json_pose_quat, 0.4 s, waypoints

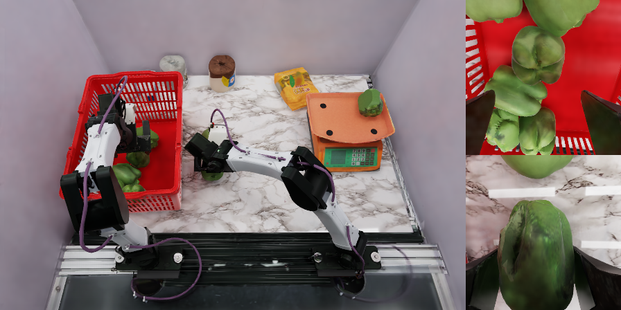R 316 118 42, 58 11 -81, 3 -99 -12, 76. L 328 383 120, 39 7 -92, 11 -99 -3, 100. Camera -159 45 959, 49 0 -87, 0 -100 0
{"right": {"position": [0.316, 0.118, 0.042], "rotation": [0.062, -0.950, 0.006, -0.305], "gripper": 0.076}, "left": {"position": [0.328, 0.383, 0.120], "rotation": [0.027, -0.978, -0.052, -0.201], "gripper": 0.100}}

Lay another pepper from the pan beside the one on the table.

{"right": {"position": [0.322, 0.123, 0.047], "rotation": [0.073, -0.945, 0.014, -0.318], "gripper": 0.035}, "left": {"position": [0.328, 0.384, 0.121], "rotation": [0.026, -0.977, -0.053, -0.203]}}
